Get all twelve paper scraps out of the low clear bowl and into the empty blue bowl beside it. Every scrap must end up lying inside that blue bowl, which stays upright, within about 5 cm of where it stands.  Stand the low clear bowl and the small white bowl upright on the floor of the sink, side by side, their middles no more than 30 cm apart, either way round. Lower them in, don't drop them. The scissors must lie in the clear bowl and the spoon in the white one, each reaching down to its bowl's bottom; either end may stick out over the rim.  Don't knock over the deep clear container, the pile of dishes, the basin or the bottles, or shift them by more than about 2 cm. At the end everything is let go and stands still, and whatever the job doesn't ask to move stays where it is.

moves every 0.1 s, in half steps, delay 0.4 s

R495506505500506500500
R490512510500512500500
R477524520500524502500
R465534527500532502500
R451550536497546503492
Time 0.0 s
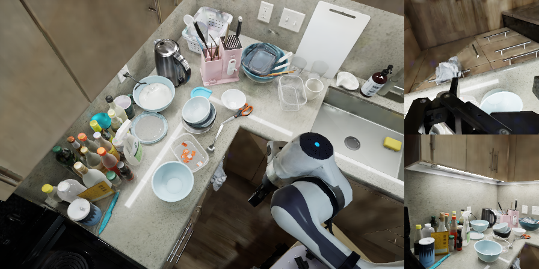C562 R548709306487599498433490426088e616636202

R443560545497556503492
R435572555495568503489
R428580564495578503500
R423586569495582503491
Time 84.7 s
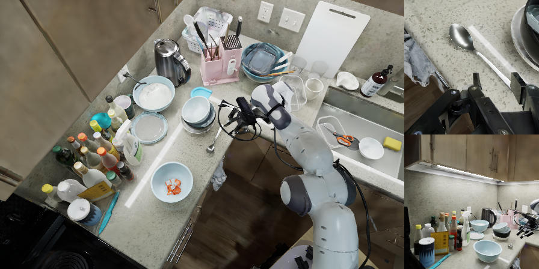C562 R532779402432570478460490591042e588692302

R522514529506504499500
R523516528504504499500
R523514528504504499500
R521508525
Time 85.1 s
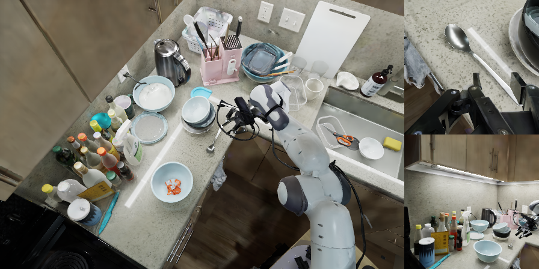C562 R530780403432569478459489590042e588697303

R515500518
R506494510
R499492504
R494492499
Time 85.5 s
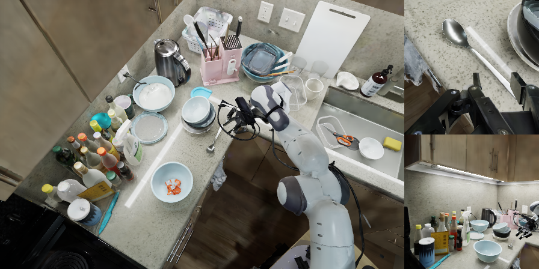C562 R532782405431569479460488591042e588700304

R495496495
R497500493
R499502494
R499502494
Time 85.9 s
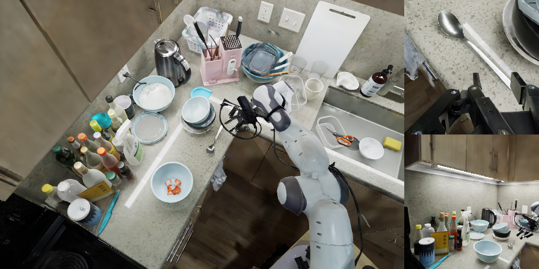C562 R534782407431570481460486591042e589702304

R499502494
R499502496
hold
hold
hold
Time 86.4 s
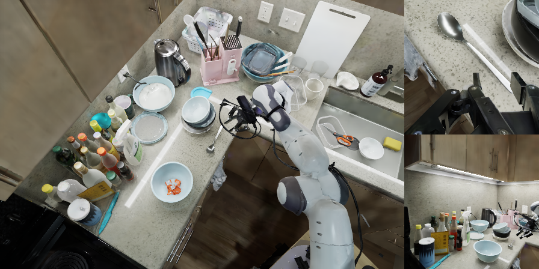C562 R533782407431570481460486591042e589702304

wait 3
R481504492500498500500
R461514483
R451528481
R452536485
R461538493
R471532500
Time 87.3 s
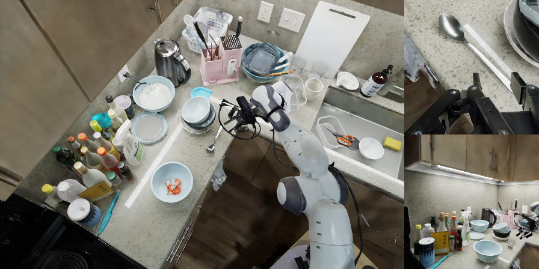C562 R532783406431570480460487591042e588702304

R478528505506502501500
R484524509505502503500
R483522511507502504500
R483524513507502504500
